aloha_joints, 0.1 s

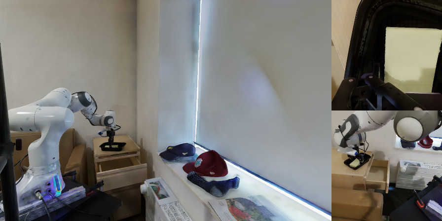R joints 40 70 -25 -64 30 127 62, 687 313 -2, 0 0 -100, 80 60 0, 85. Camera -366 -812 543, 88 46 -13, 47 -88 1
[0.706, 1.216, -0.439, -1.112, 0.531, 2.223, 1.078, 0.95]

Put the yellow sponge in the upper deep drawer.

[0.708, 1.213, -0.438, -1.117, 0.530, 2.225, 1.078, 0.90]
